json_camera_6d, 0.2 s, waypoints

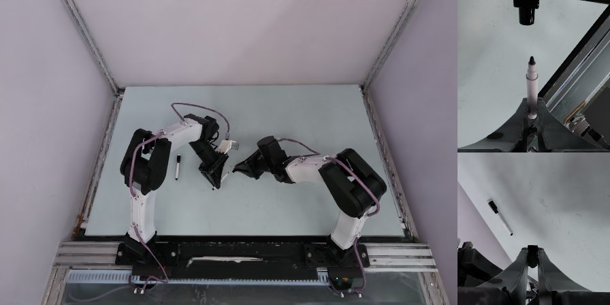R 42 53 1031, -53 -5 85, 49 79 35, 12. L -39 111 984, 52 74 43, 57 8 -82, 8. Camera 974, -3 -51 -86
{"right": {"position": [0.042, 0.053, 1.031], "rotation": [0.690, -0.606, 0.395, 0.494, 0.794, 0.355], "gripper": 0.012}, "left": {"position": [-0.039, 0.111, 0.984], "rotation": [0.635, -0.670, 0.385, 0.574, 0.075, -0.815], "gripper": 0.008}}

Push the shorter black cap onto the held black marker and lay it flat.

{"right": {"position": [0.034, 0.044, 1.023], "rotation": [0.677, -0.621, 0.395, 0.485, 0.780, 0.396], "gripper": 0.000}, "left": {"position": [-0.039, 0.111, 0.984], "rotation": [0.635, -0.669, 0.386, 0.574, 0.075, -0.815], "gripper": 0.000}}
